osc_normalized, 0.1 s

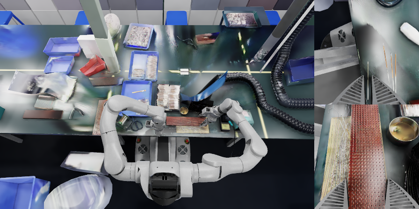R 450 -300 26, 1 43 -90, 100 -3 0, 76. L 341 31 19, 0 0 -100, 98 -17 0, 11. Camera -110 17 1393, 46 2 -89, 1 -100 -2

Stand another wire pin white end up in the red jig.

[0.000, 0.000, 0.000, 0.000, 0.000, 0.000, -0.20, -0.002, 0.000, -0.006, 0.000, 0.000, 0.000, 0.79]
